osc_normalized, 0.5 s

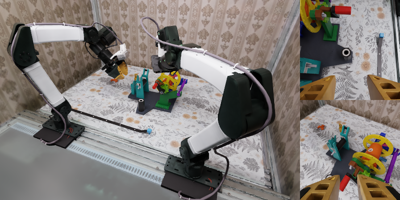R 259 -77 280, 70 48 -52, 55 -83 -2, 20. L 235 94 217, 7 -68 -73, -99 -12 2, 39. Camera -405 -304 598, 76 31 -58, 38 -92 0

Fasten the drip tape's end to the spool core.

[0.005, -0.159, -0.012, 0.001, -0.013, 0.154, 0.53, -0.206, -0.278, -0.190, 0.200, 0.021, -0.058, 0.15]
